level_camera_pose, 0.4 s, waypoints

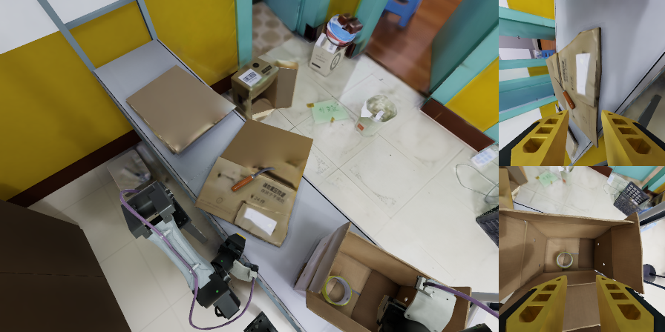R 311 565 -52, 40 85 36, 84 -18 -52, 34. L -32 813 115, 44 62 65, -31 78 -54, 39. Camera 914, 0 90 44, 100 0 0
R578641237540585536584482448034 L492703279544562565469578446039

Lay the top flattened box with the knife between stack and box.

R578641237540585536584482449034 L491702280543562566466579449040
